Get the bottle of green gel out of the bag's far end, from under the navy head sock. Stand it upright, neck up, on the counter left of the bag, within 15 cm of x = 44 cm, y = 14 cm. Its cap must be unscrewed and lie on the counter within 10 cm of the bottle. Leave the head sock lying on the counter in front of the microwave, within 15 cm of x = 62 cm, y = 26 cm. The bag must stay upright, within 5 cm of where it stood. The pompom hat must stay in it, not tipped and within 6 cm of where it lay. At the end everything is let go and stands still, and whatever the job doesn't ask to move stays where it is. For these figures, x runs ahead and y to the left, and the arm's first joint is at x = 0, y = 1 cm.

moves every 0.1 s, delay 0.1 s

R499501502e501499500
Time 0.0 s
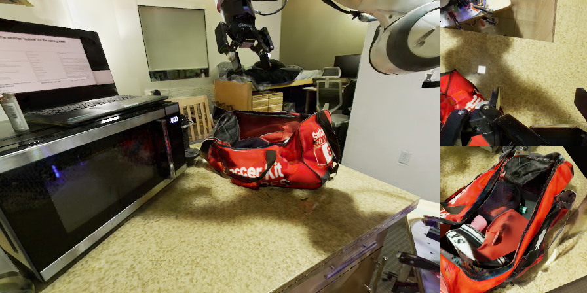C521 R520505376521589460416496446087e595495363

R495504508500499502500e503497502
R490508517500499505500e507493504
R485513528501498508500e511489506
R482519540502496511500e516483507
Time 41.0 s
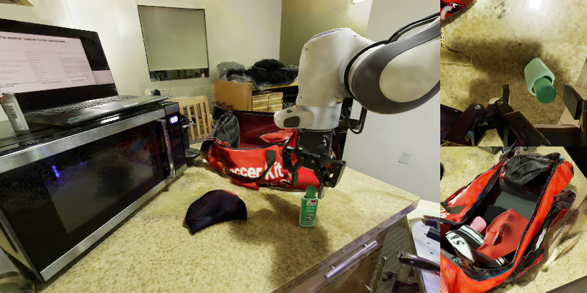C521 R550577357500600501564500423066e650456324

R508500494
R507500496
R505500498
R503499499
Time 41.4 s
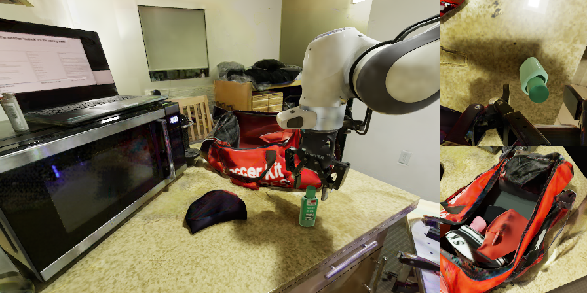C521 R552578356500600500563500422066e652456323

hold
hold
hold
hold
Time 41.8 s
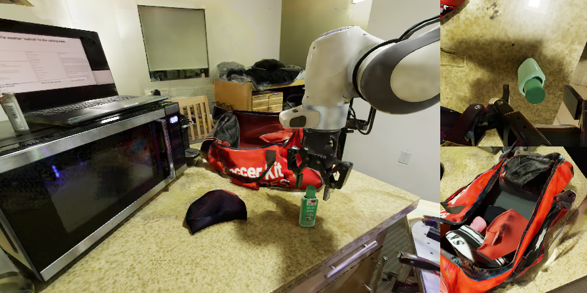C521 R552577355499600500563501422066e653456322

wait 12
R499501501499500499460
R499500503500500499460
R499500503500500500460
R499499502500500500460
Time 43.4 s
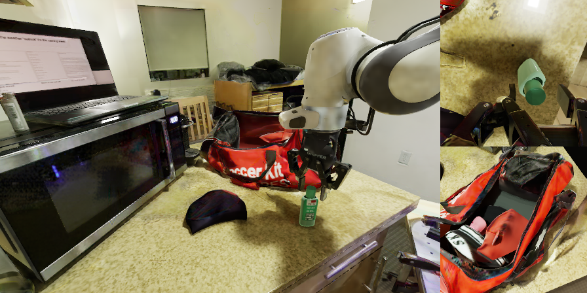C521 R552578356499600500563500422048e652456322

R499499502500500500460
R499499501500500500466
R499499501500500500475
R499499501500500500476
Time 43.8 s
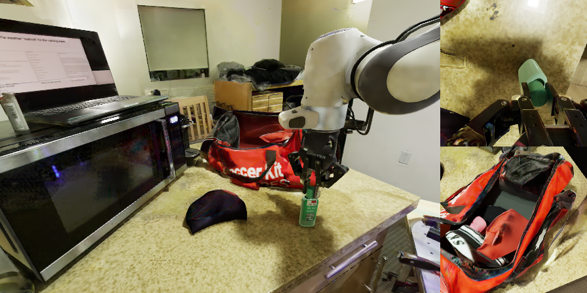C521 R552578356499600499563500422024e652456322

R499502501500500500476
R499505501
R500505501
R500505501500482500490
R500505501500464500490
R500505501501450500490
R500505501501444500490
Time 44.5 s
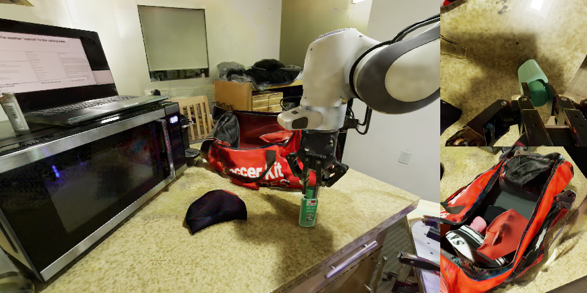C521 R552578356499600499578500437024e652456323

R500505501501441500490
R501505501502440500490
R501505501502440500490
R501505501502440500490
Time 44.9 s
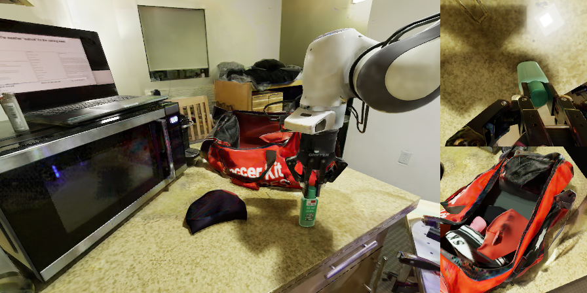C521 R552578356499600498600500492024e652455325

R501505501502440500490
R501505501502440500490
R501506501502457499490
R501506501502475499490
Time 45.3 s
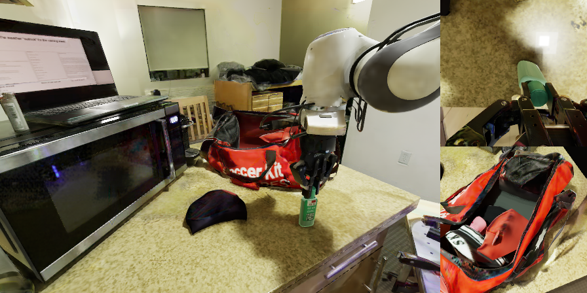C521 R552578356499600498587501550024e653455326

R502506501502488499490
R502506501501494499490
R502506501501497499490
R502506501
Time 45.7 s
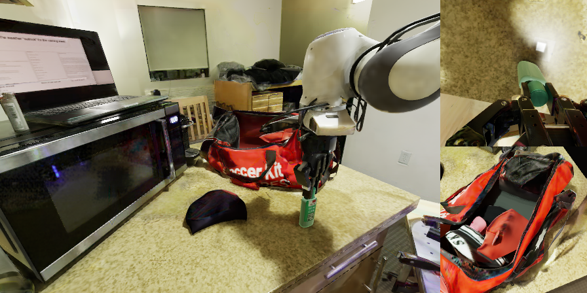C521 R552578356500600498578501562024e653455326

R502506501
R502505500
R502505500
R502505500
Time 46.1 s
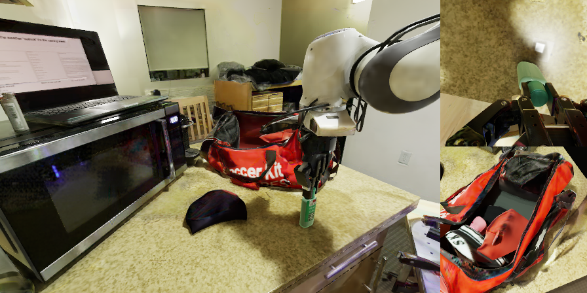C521 R552578356500600499577501563024e653455327

R502502500
R502499500
R502494500
R502490500
R502484500
R502479500
R503475500
R505472500
R506476499
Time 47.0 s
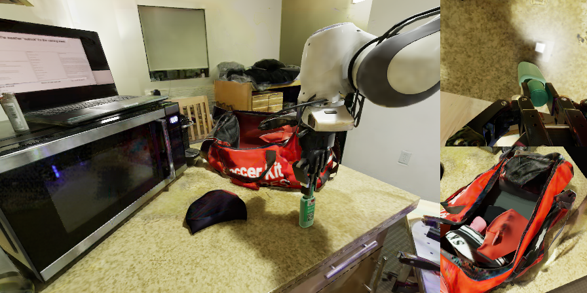C521 R551575356500600499577501563024e653455327

R507481499
R507487498
R507490498
R507491498
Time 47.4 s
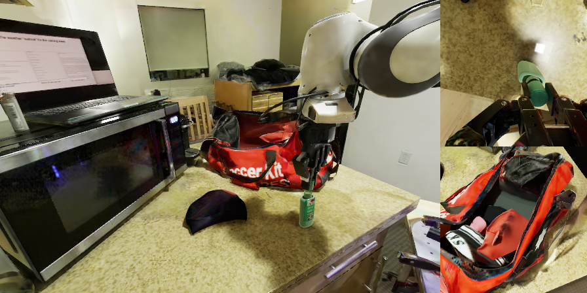C521 R551572357500600499577501563024e655455326

R507491499
R506491499
R504493499
R502496499
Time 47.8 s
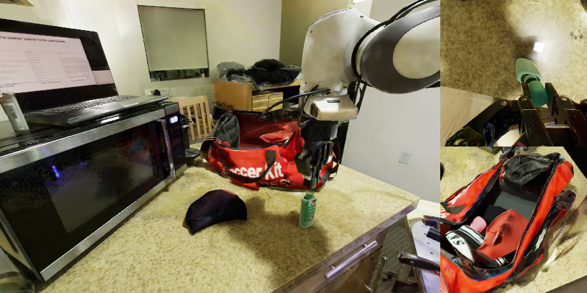C521 R552570356501600499577500563024e656455325

hold
R501502499
R500503499
R500503499
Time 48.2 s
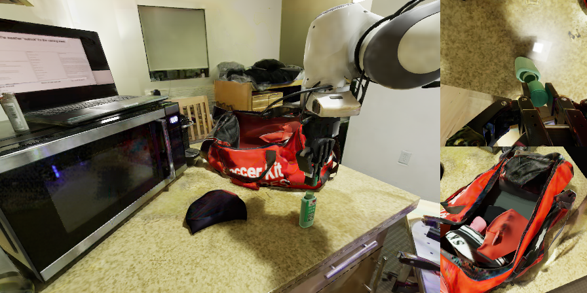C521 R553569356501600500577500563024e657455324

R500503499
R500503499
R500503500
R499502500
R499502500
R498501500
R498501500
R498501500
R498501500
R498501500
R498500500
R498500500
R498500500
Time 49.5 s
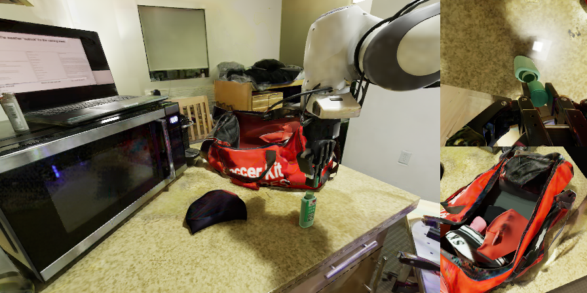C521 R553570356501600499577500563024e657455324

hold
hold
hold
hold
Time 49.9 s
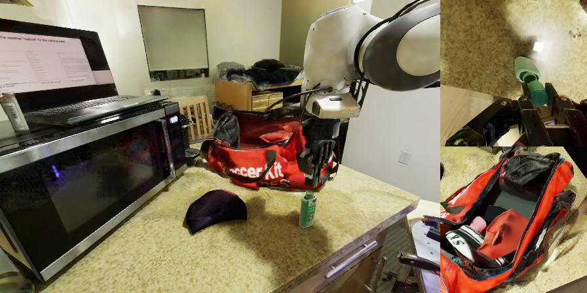C521 R553569356501600499578500563023e657455324

hold
R492494509
R485488518
R476491529
R471497537
R477502533501498498490
R482518528501497497490
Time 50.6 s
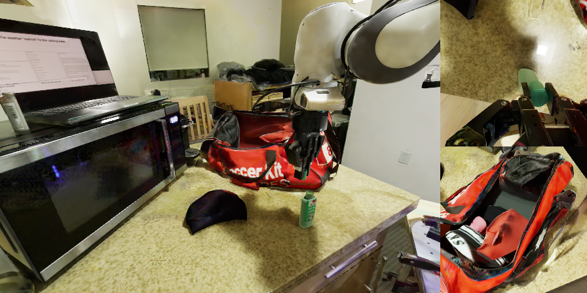C521 R547567362498600499579502561023e653455327

R485530524501497497490
R489527518502497498490
R493533514502497498490
R495536511502497498490
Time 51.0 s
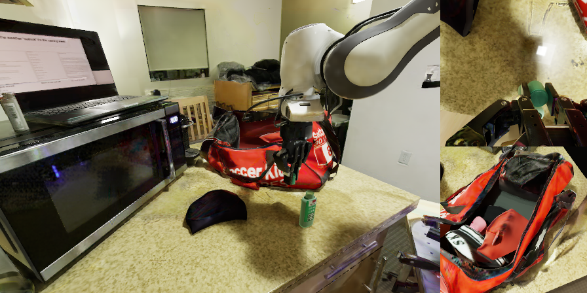C521 R543575367499600498579502561023e645456333

R498529509502497499490
R500532508502498499490
R502532507502498499490
R503531507503498499490
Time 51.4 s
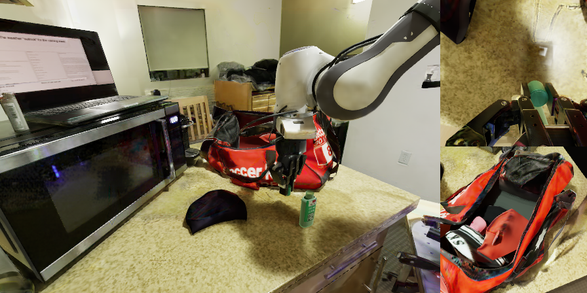C521 R541584367499600497578502562023e638458337

R503523506503499499490
R503520506
R503516506
R503515506
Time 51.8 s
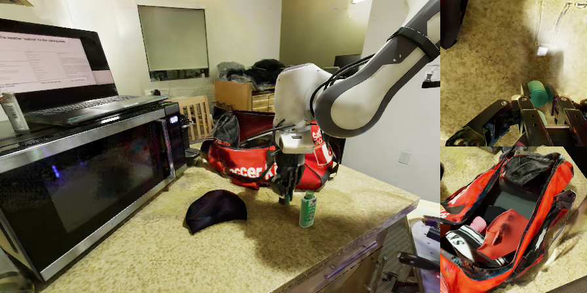C521 R541591368500600498578502562023e634459340

R504514506
R504512506
R504511506
R504510506
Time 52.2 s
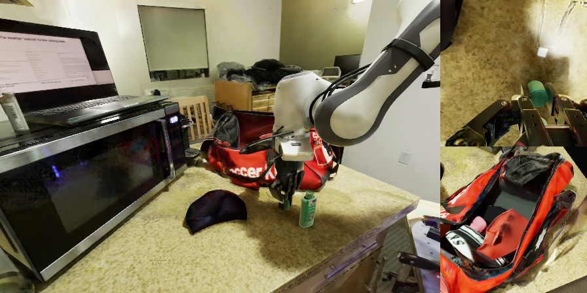C521 R541596368500600498579502562023e632460341

R503510506
R504509506
R504506506
R504503506
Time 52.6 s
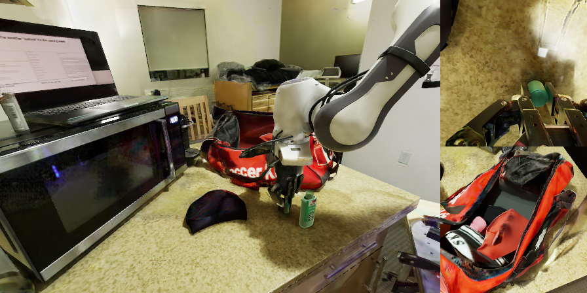C521 R541599368500600498579502562023e630461342

R504501506
R503500506502498499490
R503500504
R502500502
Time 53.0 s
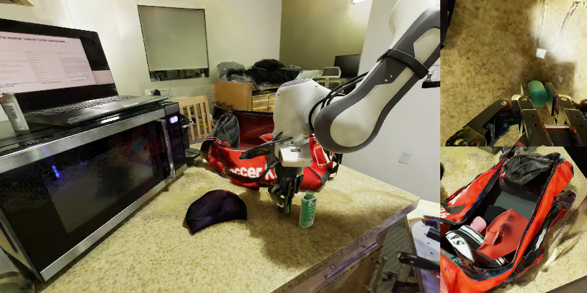C521 R542599369500600499578501562023e630461343

hold
hold
hold
hold
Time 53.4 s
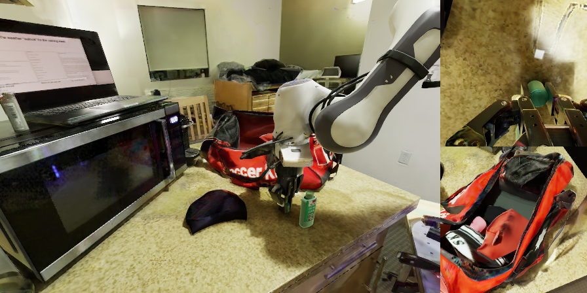C521 R542599369500600500578500563023e630461343

hold
hold
R501499500500500500516
R501499500500500500516
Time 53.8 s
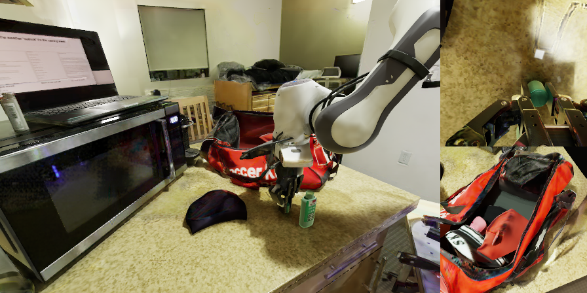C521 R542599369500600500578500563024e630461343

R501499500500500500516
R501499500500500500509
hold
hold
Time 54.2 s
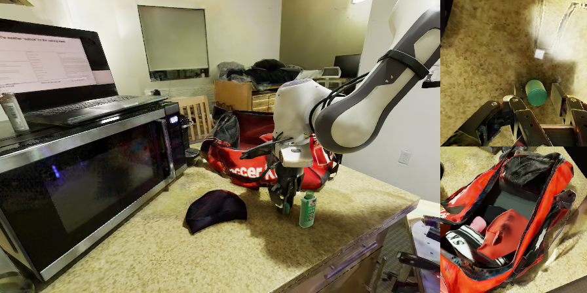C521 R542599369500600500578500563040e630461343

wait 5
R501487500
R500474500
R501451499
R501432498
R500419497
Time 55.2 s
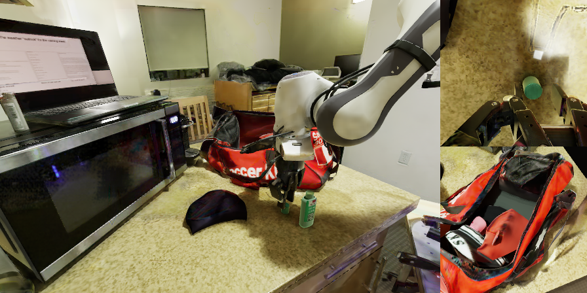C521 R542593370501600501578499563040e634459340

R499413497
R499418496
R499425496497499500500
R498451496497498500500
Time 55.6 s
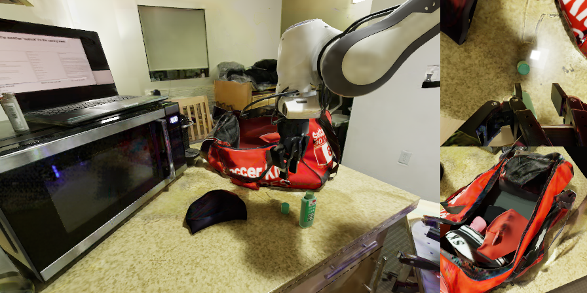C521 R543569370501600503578498562040e646456332

R497473496496498500500
R496491497496498500500
R496500497495499499500
R495501497495499500500
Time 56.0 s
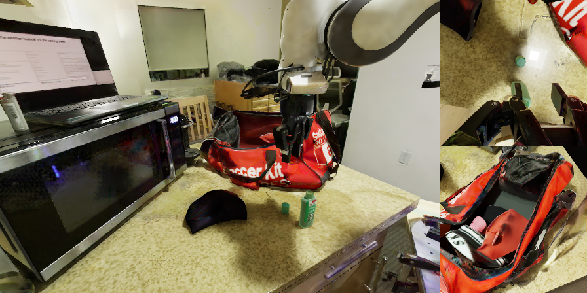C521 R543559370500600504578498562040e650455329

R495500497496499500500
R494500498496499500500
R495500500
R496500500
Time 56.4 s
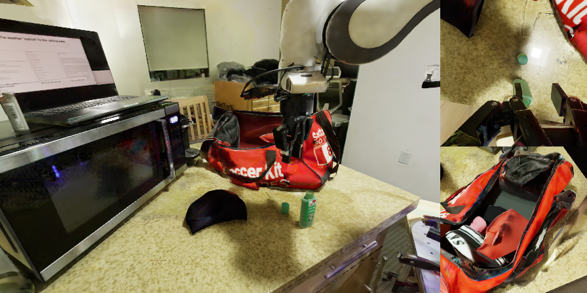C521 R543559369500600501578499563040e650455329

R497500501
hold
hold
hold
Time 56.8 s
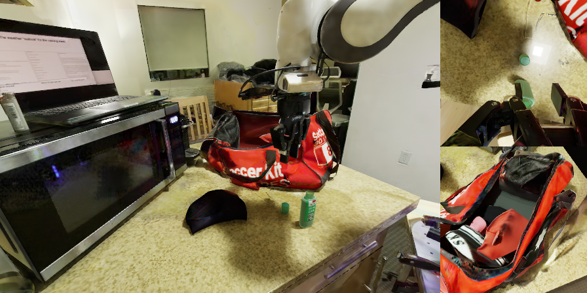C521 R542559369500600499578500563040e649455330

hold
hold
hold
hold
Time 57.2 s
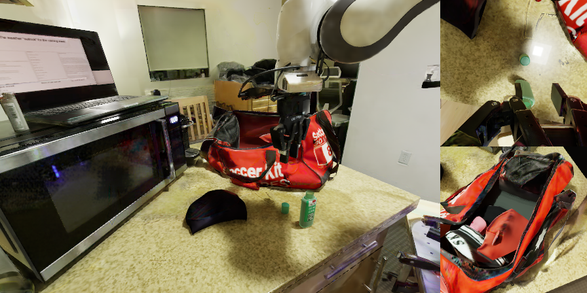C521 R542559369500600499578500563040e649456330

hold
hold
hold
hold
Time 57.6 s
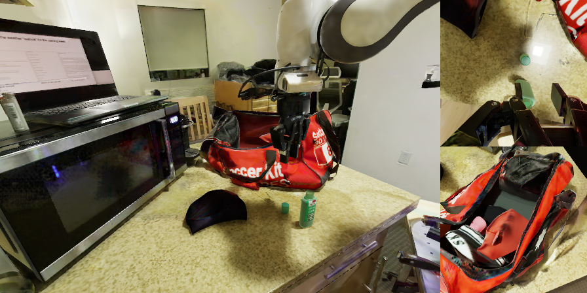C521 R542559369500600499578500563040e649456330

hold
hold
hold
hold
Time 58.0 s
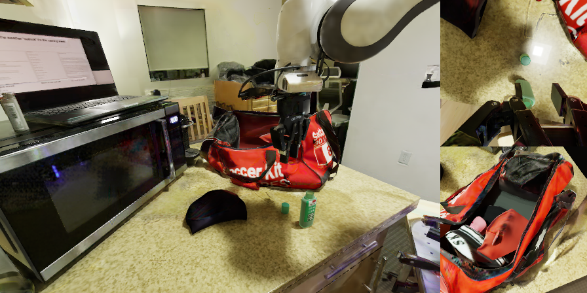C521 R542559369500600499578500563040e649456330

done
